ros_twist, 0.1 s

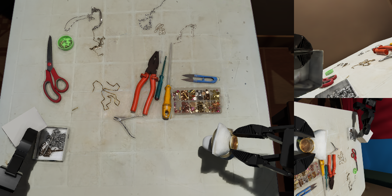R 261 -141 192, 20 84 -50, 97 -23 1, 33. L 289 360 125, 94 -34 -6, 10 45 -89, 2. Camera 155 12 877, 29 7 -95, 2 -100 -6

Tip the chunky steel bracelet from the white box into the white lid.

right_twist: {linear: {x: 0.000, y: 0.000, z: 0.000}, angular: {x: 0.00, y: 0.00, z: 0.00}}
right_gripper: {position: 0.000}
left_twist: {linear: {x: 0.039, y: 0.104, z: 0.026}, angular: {x: -1.06, y: 0.40, z: 0.08}}
left_gripper: {position: 0.000}
